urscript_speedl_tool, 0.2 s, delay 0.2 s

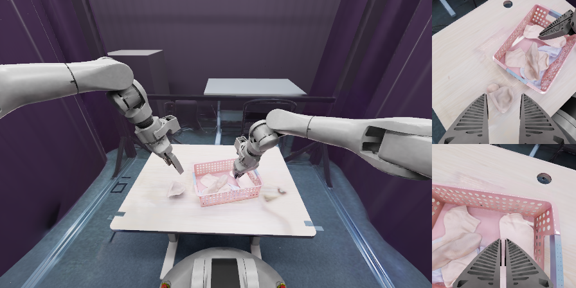R 100 591 617, -16 91 38, 93 1 37, 7. L -172 471 547, 21 95 22, 74 0 -67, 69. Base. Camera 641, 0 55 84, 100 0 0

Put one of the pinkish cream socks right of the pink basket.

speedl(in_tool([0.055, 0.018, -0.219, 0.15, -0.04, 0.04]), a=5) # right
rq_move(255) # right
speedl(in_tool([-0.016, -0.003, 0.016, 0.00, -0.03, 0.00]), a=5) # left
rq_move(106) # left
set_base([0.000, 0.000, 0.00])
